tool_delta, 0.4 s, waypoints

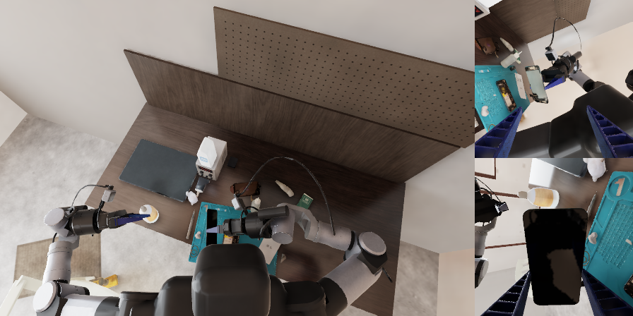R -76 1048 188, -85 52 7, 52 84 15, 65. L -320 974 222, 99 -5 14, 0 -94 -34, 85. Camera 1216, 1 91 42, 100 -1 0

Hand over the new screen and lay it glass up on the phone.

R481561491444497511493 L502499496501500501502
